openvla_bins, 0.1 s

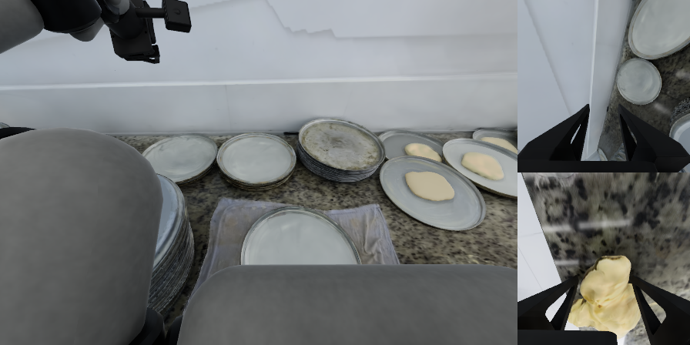R 545 370 469, 0 70 72, 2 -72 70, 85. L -236 -273 431, -6 -11 99, 15 98 12, 46. Base. Camera 609, -1 -70 -72

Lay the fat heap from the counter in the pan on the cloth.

128 128 128 128 128 128 239 128 128 128 128 128 128 129 128 128 128
